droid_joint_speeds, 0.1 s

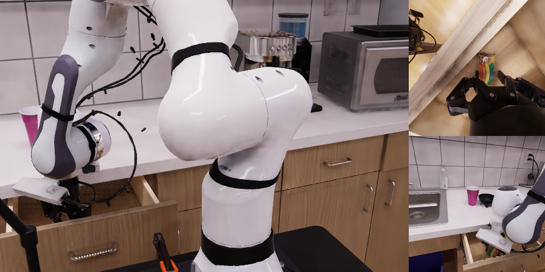R joints 20 40 7 -127 -16 167 81, 457 258 57, 0 2 -100, 68 73 2, 60. Camera -532 246 666, 88 -32 -35, -34 -94 0

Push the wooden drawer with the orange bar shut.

[-0.26, -0.72, 0.31, -0.27, 0.11, -0.48, -0.12, 0.31]
